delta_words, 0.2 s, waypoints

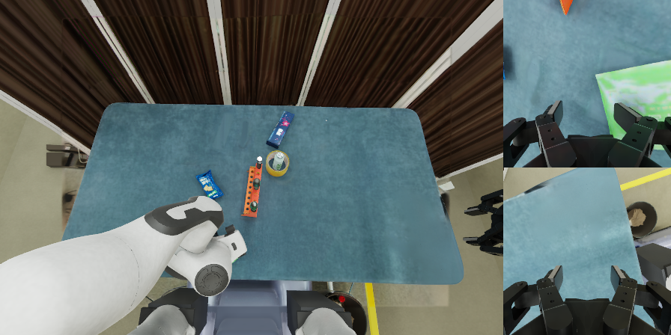R 510 538 52, 0 100 0, -34 0 -94, 58. L -126 826 42, -13 94 31, 41 33 -85, 62. Camera 848, 0 94 34, 100 0 0

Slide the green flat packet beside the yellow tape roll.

R right 0 tipaway 0 close 1 L left 5 up 12 away 7 tipaway 2 tipleft 2 open 1
